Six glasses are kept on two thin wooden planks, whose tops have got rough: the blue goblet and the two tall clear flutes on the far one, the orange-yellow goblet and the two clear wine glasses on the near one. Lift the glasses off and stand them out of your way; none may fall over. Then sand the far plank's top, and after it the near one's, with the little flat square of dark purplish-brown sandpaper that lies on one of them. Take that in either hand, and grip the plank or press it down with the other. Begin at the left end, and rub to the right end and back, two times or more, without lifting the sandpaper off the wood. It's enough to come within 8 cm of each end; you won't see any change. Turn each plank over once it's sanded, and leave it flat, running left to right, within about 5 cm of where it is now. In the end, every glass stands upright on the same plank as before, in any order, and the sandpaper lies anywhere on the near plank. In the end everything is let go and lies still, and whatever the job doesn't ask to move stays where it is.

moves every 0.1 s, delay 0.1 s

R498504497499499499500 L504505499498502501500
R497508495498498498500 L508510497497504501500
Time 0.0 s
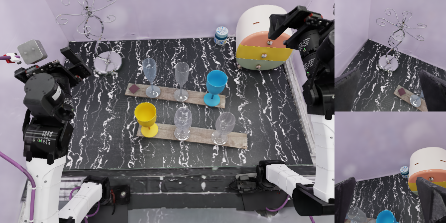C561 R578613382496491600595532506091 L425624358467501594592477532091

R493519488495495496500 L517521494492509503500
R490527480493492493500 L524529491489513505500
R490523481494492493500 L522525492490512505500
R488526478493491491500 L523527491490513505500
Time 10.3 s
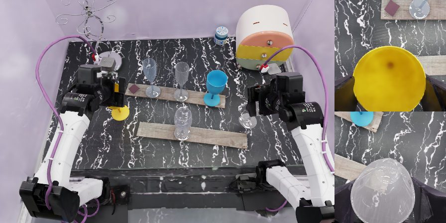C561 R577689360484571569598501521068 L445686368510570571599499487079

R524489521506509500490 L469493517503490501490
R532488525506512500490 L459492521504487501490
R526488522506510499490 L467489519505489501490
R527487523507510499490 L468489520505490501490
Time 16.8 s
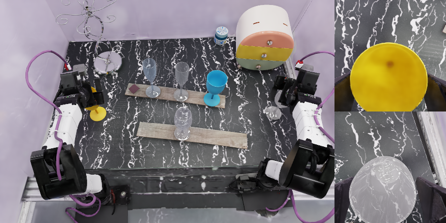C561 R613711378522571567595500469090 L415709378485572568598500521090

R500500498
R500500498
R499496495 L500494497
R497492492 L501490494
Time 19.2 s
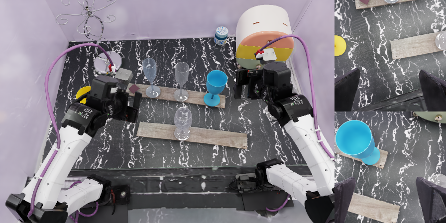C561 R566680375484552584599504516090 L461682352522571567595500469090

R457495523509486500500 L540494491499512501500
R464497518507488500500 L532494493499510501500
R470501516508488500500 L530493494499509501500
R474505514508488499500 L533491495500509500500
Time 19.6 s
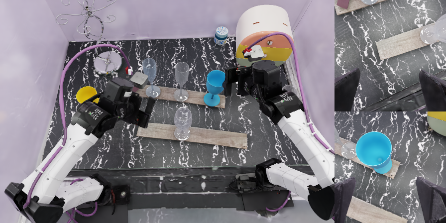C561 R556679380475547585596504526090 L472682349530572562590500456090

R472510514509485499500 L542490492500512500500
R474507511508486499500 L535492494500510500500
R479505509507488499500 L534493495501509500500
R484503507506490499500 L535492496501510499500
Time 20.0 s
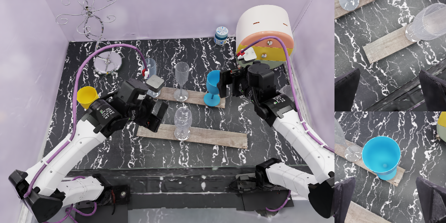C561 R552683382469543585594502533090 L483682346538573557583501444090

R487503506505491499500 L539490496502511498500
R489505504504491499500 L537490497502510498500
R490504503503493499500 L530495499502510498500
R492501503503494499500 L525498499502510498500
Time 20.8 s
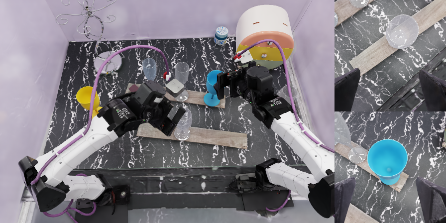C561 R549684383463539584592502540090 L497682345548571551573500431090

R496501502501497499500 L512511498499507501500
R497502502 L509513498499507502500
R498502501 L507515498499507502500
R499501501 L506514498499506502500
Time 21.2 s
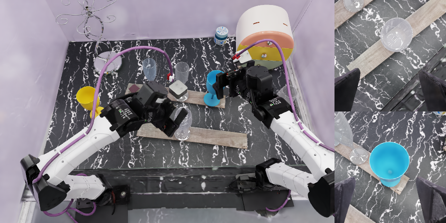C561 R548685383461539584591501542090 L499684344551571549569500428090

L505511499499505501500
L504506500499503501500
L504504500
L504504499
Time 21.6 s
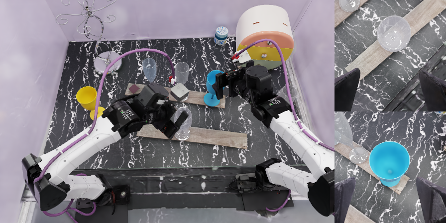C561 R548685383461539584591500542090 L499685344552571547567500426090

L503504499
L503504500
L502503500
hold
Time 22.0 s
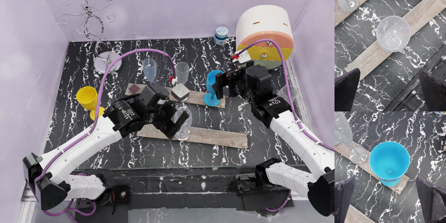C561 R548685383461539584591500542090 L500686344552572547567500426090

hold
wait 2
R499503503 L503503502
R498507505 L506507504
R496517512 L512517508
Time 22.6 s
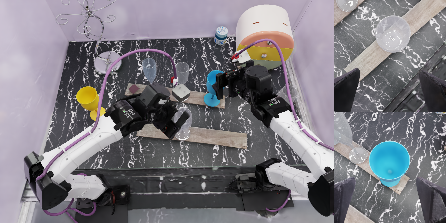C561 R548685384461539584591500542090 L500687344552572546566500425090

R494526517 L517528511500501500500
R493535520 L520535513
R493536519 L521532513
R495524514 L518521511
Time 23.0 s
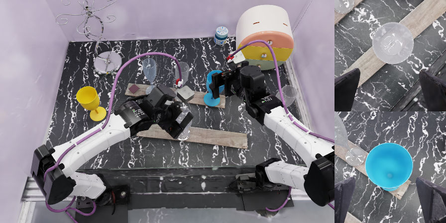C561 R546695389462542582591501542090 L505697347550574545566500425090

R495515513503500501500 L517514510503501498500
R496510511504501501500 L515511509503501498500
R496512510503501501500 L513512508
R498516507 L510514507
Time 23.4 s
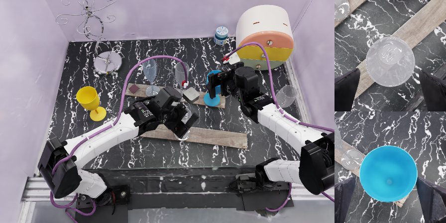C561 R544699393461539583591501542090 L509701350552572545565500424090

R500515506 L507512505
R501510504 L505509503
R500509503 L504508503
R500510503 L504508503
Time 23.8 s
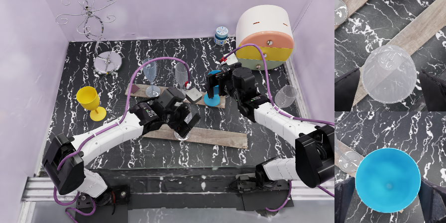C561 R543701395461538584591501542090 L511703352553572546565500424090

R501513503 L505510503
R501515502 L504511503
R502512500 L502509501
R501509498 L501506500
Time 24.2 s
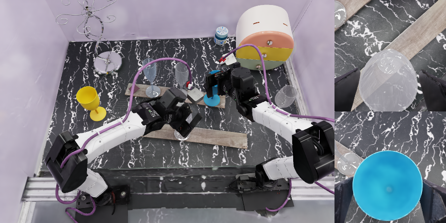C561 R543703396461538584591501542090 L513705353553572546565500424090

R502506498 L500503500
R502507497 L499503500
R503507497 L499503499
R503508497 L499503499
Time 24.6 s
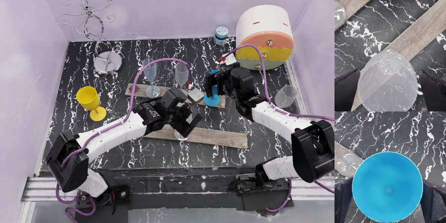C561 R543703396461538584591501542090 L513706353553571546565500424090

R502507497 L499503499
R502504499 L499503499
R501500500 L499502500
hold
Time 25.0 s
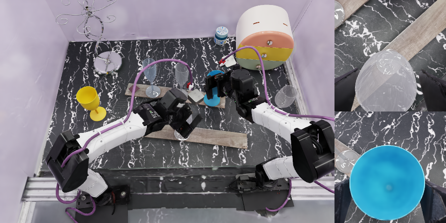C561 R543705396461539583591501542090 L513706352553572545565500424090

hold
hold
R500499500500500500478 L500500501500500500467
R500499500500500500478 L500500501500500500467
R500500500500500500483 L499500501500500500475
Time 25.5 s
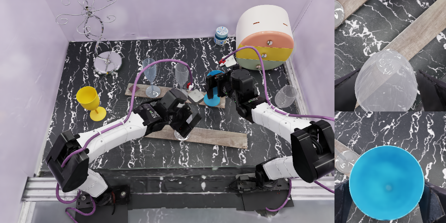C561 R543705396461539584591500542078 L513706353553572546565501424066

R500500500500500500491 L500500500499500500491
R500500500500500500491 L500500500499500500491
R500500500500500500491 L500500500499500500491
R500494500502500501490 L500494500500500498490
R500488500503500501490 L500489500502500497490
R500471500505500502490 L500473500502500496490
R500454500506500502490 L500456500503500495490
R499434508505500502490 L493436500503498495490
R497418519506501502490 L488417500504496495490
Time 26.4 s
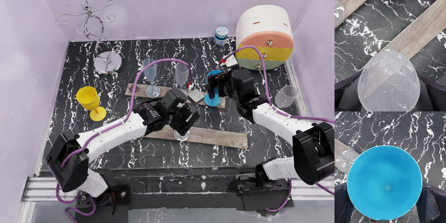C561 R543700395461538584591500542078 L512704352552573545565501424067

R497434517504501502490 L488427499504496494490
R499464523 L473447497503492496490
R500496528496501498490 L458472496501487498490
R499506540494502498490 L447484497499482500490
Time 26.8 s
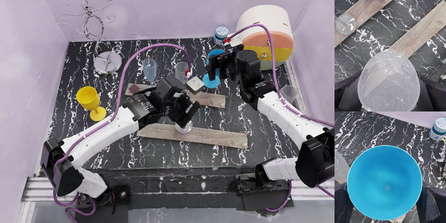C561 R542682403462531587592500540078 L510687352554568549567500426067

R497499533497501499490 L455487499500484500490
R496490534 L455490499500484500490
R495485536503500501490 L455494499501483499490
R494485546503501501490 L448498499500481500490
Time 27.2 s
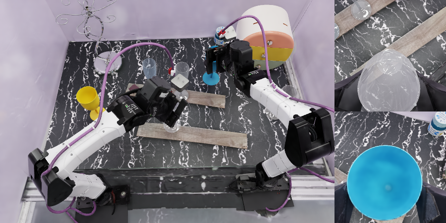C561 R541685414465536586593500538078 L498685352547569556576501435067

R496490538 L456496499501483499490
R495491538 L457492500502483499490
R496489539503501501490 L457494500502483499490
R494485547504501501490 L450497499501481499490
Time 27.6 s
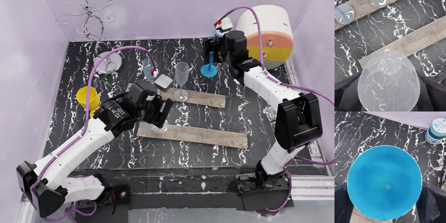C561 R539687426467537587593500536078 L487685351538569562584501446067

R495488538503501501490 L457497499501484499490
R496491536 L457496498501483499490
R497492537502501500490 L458496498501483499490
R496490546 L452499498500481500490
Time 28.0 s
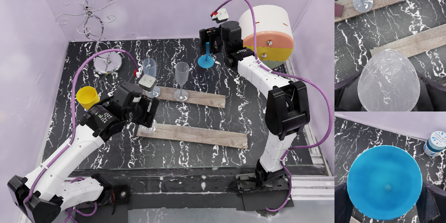C561 R537687436468536588594500535078 L476685351531568566591501457067

R498492537 L459498497500484500490
R499496536500501500490 L458498496501484500490
R499497536 L457499496501484500490
R497493544501502500490 L451501496500481500490
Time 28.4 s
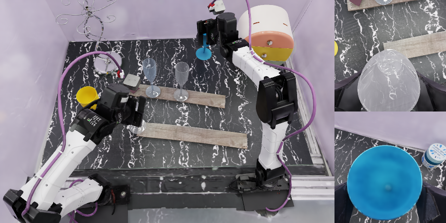C561 R535687450469535588594500533078 L463686351520568570596501473067

R498495534 L460499496500485500490
R500507527 L461499495501485500490
R501515523497501499490 L459500495501484500490
R501517528498502499490 L451501494500482500490
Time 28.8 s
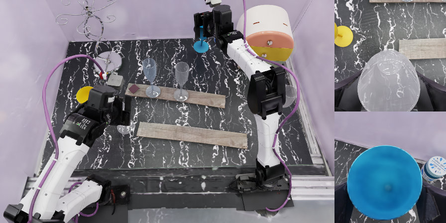C561 R533690460470535589595500532078 L451686351508568573599501489067

R502521523498502499490 L448500494500482500490
R504526514497502499490 L450500494500483500490
R505527506497501499490 L453502493500485500490
R504517505 L454503493500486500490
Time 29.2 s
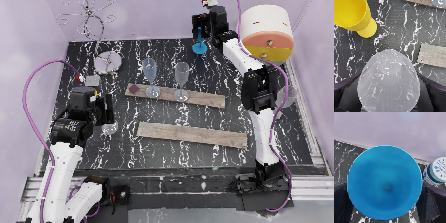C561 R533699465471539588595500531078 L434687350492568573599500511067

R504513504 L455503493500486500490
R504512504500501500490 L455502494501487500490
R504509504 L471500496501492501490
R504505504 L475508499501494500490
